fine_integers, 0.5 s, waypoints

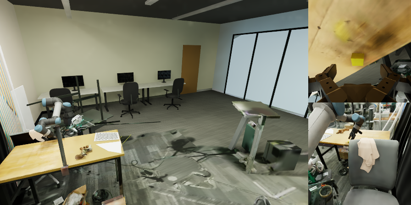R 462 560 21, -61 -2 -79, 3 -100 0, 85. Camera 1218 2457 1076, -80 -50 -33, -53 85 0
46227,56010,2094,29661,384,-10025,8495

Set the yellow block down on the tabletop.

45444,56204,852,29686,451,-9998,5107
